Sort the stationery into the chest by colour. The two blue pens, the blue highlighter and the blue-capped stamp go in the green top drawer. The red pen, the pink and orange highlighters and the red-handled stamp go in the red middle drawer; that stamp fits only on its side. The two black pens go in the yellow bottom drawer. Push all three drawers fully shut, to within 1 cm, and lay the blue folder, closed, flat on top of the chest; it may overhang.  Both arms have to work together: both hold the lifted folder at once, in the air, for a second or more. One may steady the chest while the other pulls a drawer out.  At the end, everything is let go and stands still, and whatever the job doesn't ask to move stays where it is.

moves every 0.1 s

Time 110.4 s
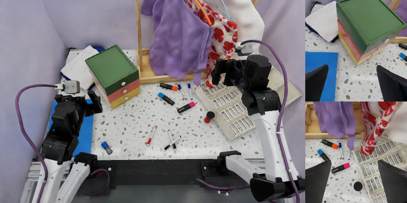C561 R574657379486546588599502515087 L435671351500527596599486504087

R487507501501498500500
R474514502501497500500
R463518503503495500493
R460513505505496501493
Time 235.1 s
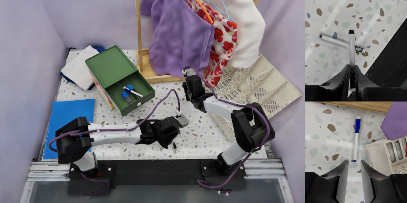C561 R556726394502569573595477519025 L524724325556579523558482420010

R509496504504506499500 L499502500
R509496504503505499500
R508497503503505499500
R508497503502505499500 L499502500
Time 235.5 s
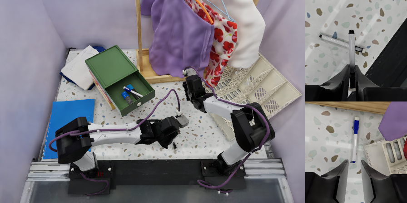C561 R556726394503567574596477517025 L524724325556579523558482421010

R507498502502504499500 L499502500
R506498501501503499500 L499502500
R503499501
hold
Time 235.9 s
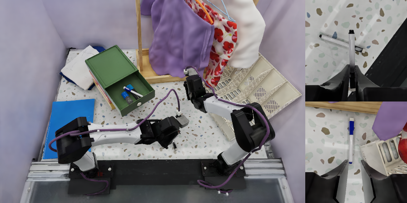C561 R558726395507566575596475513025 L524724324556579523558482421010

hold
hold
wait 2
R499506504503501502500 L486495500501501501491
R499513507505504504500 L473489501501502500491
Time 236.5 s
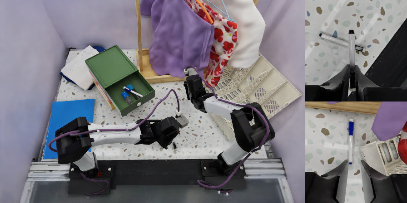C561 R558726395507565575596476513025 L523725324556580523558482421010

R500513506505503504500 L475488501
R501516506503503502500 L469482503502503500491
R500514507503501502500 L466483502502505501491
R499509507503501501500 L470492499501505503491
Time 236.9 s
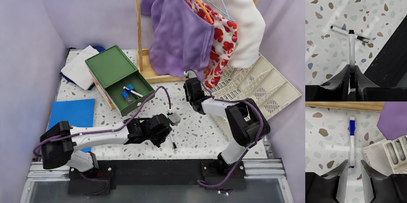C561 R558732396507565576597477510025 L515719326558577525558482421010

R500514505 L465491499501506503491
R500515505 L464489498501507503491
R500511505 L469495498500506504491
R501512502500500500500 L465491498501506504491
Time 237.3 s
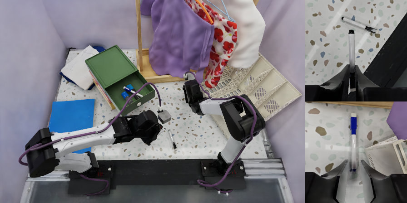C561 R558737397508565576597477510025 L506714327559576526557483420010

R501509501499499500500 L464490497500507504491
R500506502 L469496496500506504491
R501507501 L465492496500507504491
R500507500 L463492494500508504491
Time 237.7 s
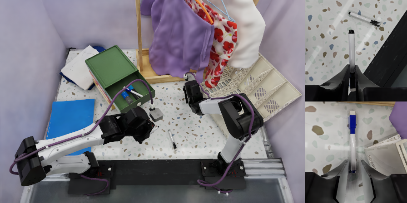C561 R559739397509565576597477509025 L497709327560575527556484418010

R499505500 L469497494499507504491
R499505499499498500500 L465494495499507504491
R499505497498498499500 L463493493499508504491
R499505497497498499500 L470497493498508504491
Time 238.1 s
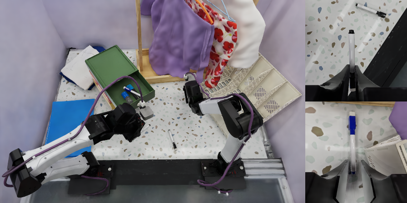C561 R559739398508564576597477509025 L489706328560575527555485418010

R499505497497498499500 L468492494500508503491
R499505497497498499500 L468489491501511502491
R499505497497498499500 L466486491504515500491
R499505497498498499500 L465480492508517497491
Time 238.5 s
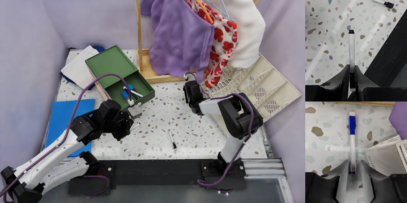C561 R559739398508564576597477509025 L476702329561574528553489416010

R499505497498498499475 L469486490508520497491
R499505497498499499475 L471494489506521499491
R499504497498499499484 L472506491503521503490
R499503497498499499492 L472514491500520506490
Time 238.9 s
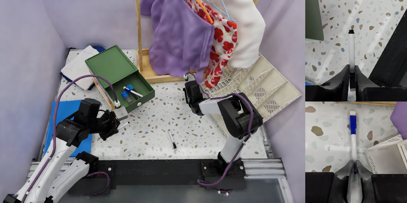C561 R559740398508565576597477509008 L464701330562572530547496412010

R499503497498499499492 L472520491498520507490
R500503497498499500492 L472523491497519507490
R500503497 L483517489497517504490
R500503497 L496510487497515501490
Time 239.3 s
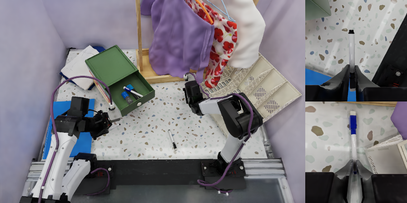C561 R559740398508565576597477509008 L454706331557578525540500409010

R500494495 L506503486497513498490
R500485493 L508501488497510497490
R500476491 L508501489496508496491
R500470492 L508500490496506496491
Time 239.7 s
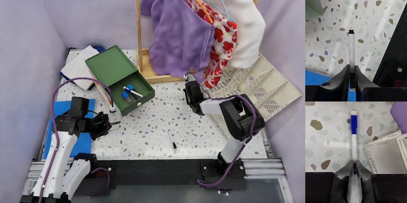C561 R560739395509568573596476511008 L455707330558578521534500406010

R499466497 L507500491496505496491
R496464503505501502492 L505500494497503497491
R493463508507501503492 L503500496
R492463510508501503492
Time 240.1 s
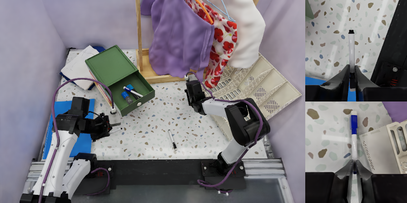C561 R562737391510572569596474513008 L457707328562577517530497405010

R491463511509501504492
R491463511510501504492
R492462512510501504492
R491462513511501504492
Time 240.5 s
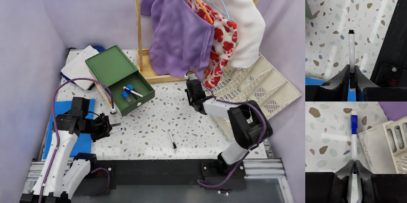C561 R562734390510572568596474513008 L457707328562577517530496405010

R491465514511501504492
R491468515511501504492
R492470515511502504492
R492470515511502504492
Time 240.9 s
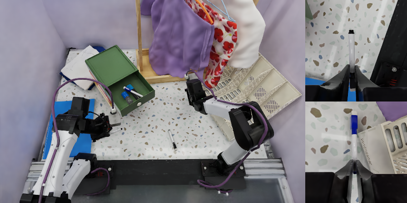C561 R562733389510573568596474514008 L457707328562577517530496405010

R492470516511502504492
R492470516511502505492
R493472515511502504492
R497480511508502503492
